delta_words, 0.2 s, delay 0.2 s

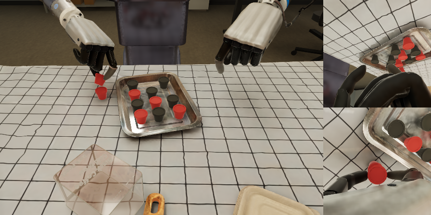R -153 302 510, 15 98 -11, 72 -18 -66, 29, tips 1 96 117, -10 124 143, -23 81 103, -33 82 79, -50 83 72. L 142 244 465, -54 78 32, -51 0 -86, 34, tips 16 91 120, 37 119 141, 35 78 87, 45 82 71, 57 85 57. Camera 362, 0 62 79, 100 -1 0

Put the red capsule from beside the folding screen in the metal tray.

R right 100 up 2 near 1 tipaway 17 ccw 11 tipright 9 close 19t500500500r500500500 L right 64 up 9 away 7 tipnear 1 cw 1 tipright 1 open 6t500500500i500500500
